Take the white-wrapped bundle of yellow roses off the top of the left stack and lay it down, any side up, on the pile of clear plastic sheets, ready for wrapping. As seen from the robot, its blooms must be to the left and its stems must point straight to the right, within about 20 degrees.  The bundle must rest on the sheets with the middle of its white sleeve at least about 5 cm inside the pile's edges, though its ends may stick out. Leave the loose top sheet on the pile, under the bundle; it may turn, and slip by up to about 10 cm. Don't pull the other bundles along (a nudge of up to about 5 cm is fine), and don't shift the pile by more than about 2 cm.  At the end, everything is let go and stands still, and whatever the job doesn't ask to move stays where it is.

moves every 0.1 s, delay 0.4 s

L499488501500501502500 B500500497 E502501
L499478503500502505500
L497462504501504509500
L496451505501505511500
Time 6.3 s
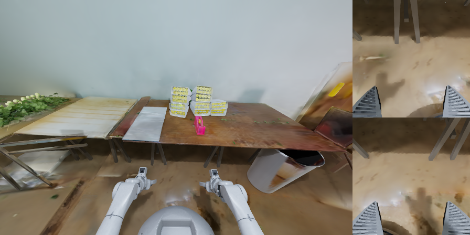C532 R570716343502589546600498500119e556607230 L451715346500587549600500501119e440607230 E500533

L495445506501506512500
L494445507501506512500
L493444510501505512500
L493444511501505512500
L499444512500505511500
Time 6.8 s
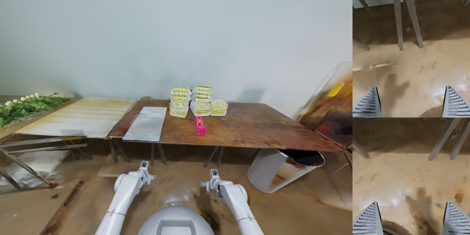C532 R570716343502589546600498500119e556607230 L451698349492586550599512495119e441607231 E500533

L502437513500507512500e557503520
L502425519500508515500e550501529
L500416525500509518500e539499539
L502430521500507514500e534498531
L501428529501507515500e533496535
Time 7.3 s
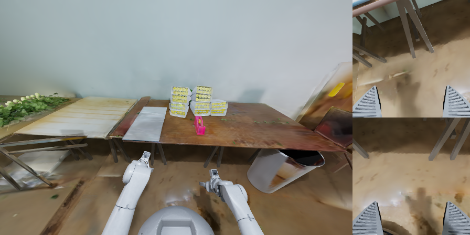C532 R570716343502589546600498500119e556607230 L447676354481582554595530487119e446608235 E500533

L499429537501508516500e533494537
L498435544501509516500e531492538
L498446547501508514500e523491537
L498456545501507511500
L495459543502506511500
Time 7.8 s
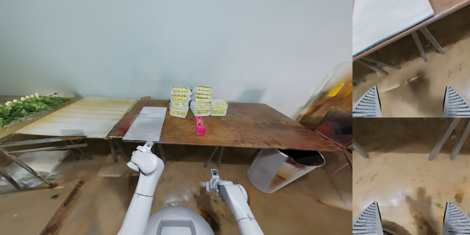C532 R570716343502589546600498500119e556607230 L444653362471577556586547480119e458608245 E500533

L492458544502506511500
L491458543502506511500
L490457544502506512500
L489458543501506513500
L489458543501506513500
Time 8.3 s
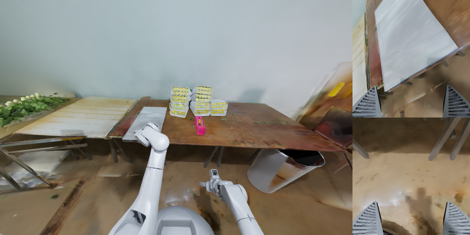C532 R570716343502589546600498500119e556607230 L442629383461568562570565472119e465604262 E500533

L489457543502506512500
L489457543502506512500
L490457543502506512500e493481530
L490458543501506512500e493480529
L492459543501506512500
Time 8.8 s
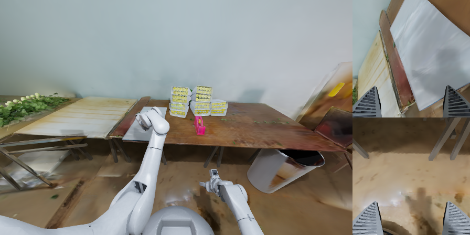C532 R570716343502589546600498500119e556607230 L438610404455558567552579467119e461597279 E500533

L492458543502506512500
L490458543502506511500
L491464536501505510500
L493470529501504508500
L497484516500502504500
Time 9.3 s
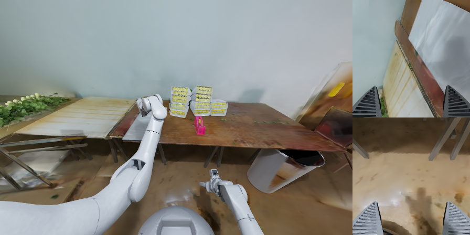C532 R570716343502589546600498500119e556607230 L433590424451547574531588464119e457588293 E500533

L498494505
hold
hold
hold
B502505495
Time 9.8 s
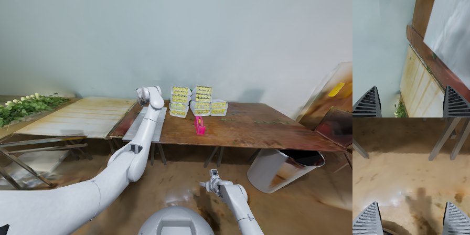C532 R570716343502589546600498500119e556607230 L430576438450539577517592465119e453580302 E500533

B504509489
B505514485
B507517483
B508519482
B508520482
B508520482
B508521482
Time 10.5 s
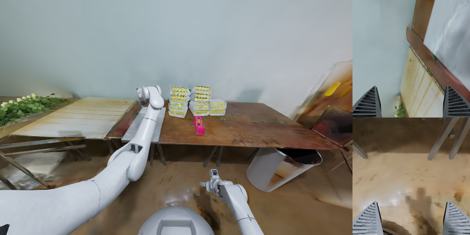C532 R570716343502589546600498499119e556607230 L430576438450539577517592464119e453579303 E500533

B509521482
B509521482
B509520482
B509520482
B508520482
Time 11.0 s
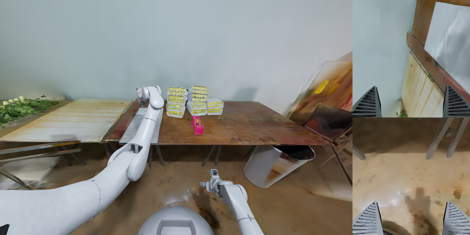C534 R566719341503589546600498498119e550610228 L427579438451539578516592464119e448582302 E500533

B508520482
B508520482
B508521482
B508521482
B508521482
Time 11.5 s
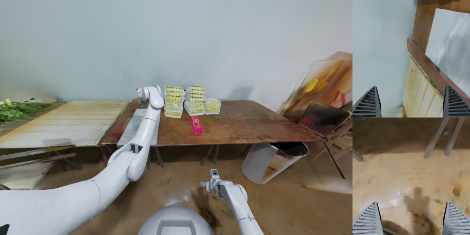C534 R568717342502589546600498499119e553608229 L428578438450539578517592464119e450581302 E500533

B509521482
B509520482
B509520482
B508520482
B508520482
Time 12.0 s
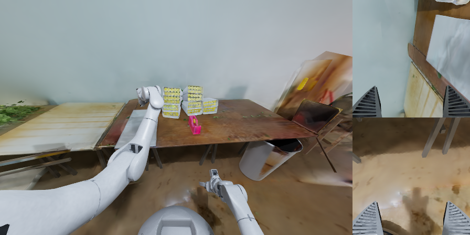C533 R566716341503589546600498499119e551607228 L426577437451539578516592464119e448580301 E500533

B508521482
B508521482
B508521482
B508521482
B508520482
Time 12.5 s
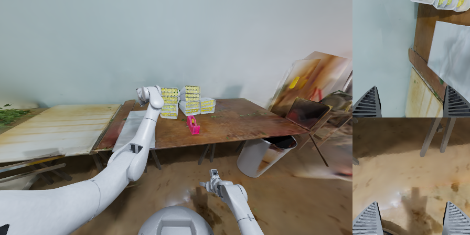C533 R569719343503589546600498499119e554610229 L430580439451539578516592464119e451583303 E500533

B508520482
B509520482
B508520482
B508521482
B508521482
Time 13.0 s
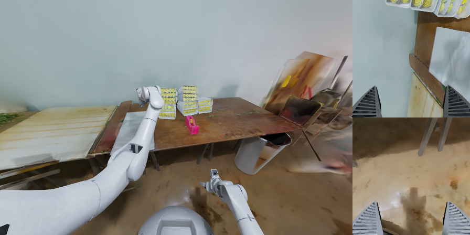C534 R564715343503589546600498499119e550607229 L424576438451539578517592464119e447579302 E500533

B508521482
B508521482
B508521482
B508520482
B508520482
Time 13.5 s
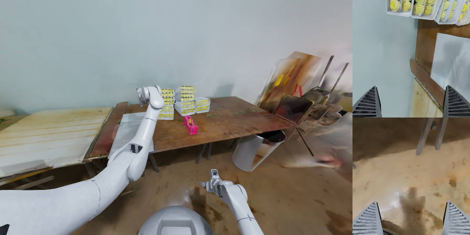C534 R572723339503589546600498499119e557615225 L432584435451539578516592464119e454587299 E500533

B508520482
B508520482
B508521482
B508521482
B508521482
